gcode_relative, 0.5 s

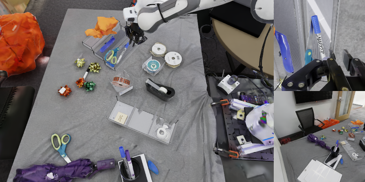R 621 -414 103, 27 4 -96, -82 54 -20, 21. Camera 555 261 852, 3 -45 -89, -100 -6 0

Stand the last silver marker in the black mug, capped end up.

G91 G1 X25.5 Y-14.0 Z-27.3 A-0.6 B-2.4 C8.0 S22.1
